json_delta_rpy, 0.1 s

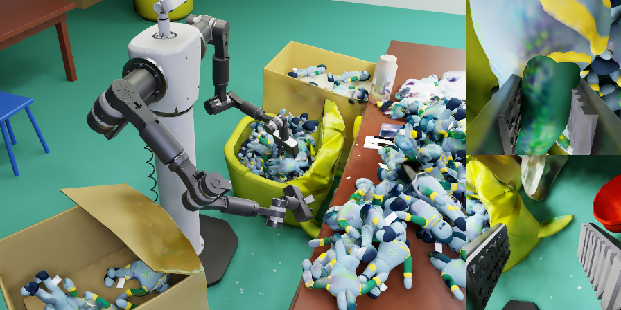R 599 -19 490, 24 77 -59, 60 -59 -53, 46. L 405 445 394, 8 35 -93, -87 48 11, 23. Camera 824 -1538 1767, -28 78 -56, 94 34 0

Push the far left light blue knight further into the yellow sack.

{"right": {"grip": 0.55}, "left": {"position": {"x": 1.3, "y": -0.4, "z": -0.9}, "rotation": {"roll": -0.6, "pitch": 0.0, "yaw": -0.8}, "grip": 0.00}}
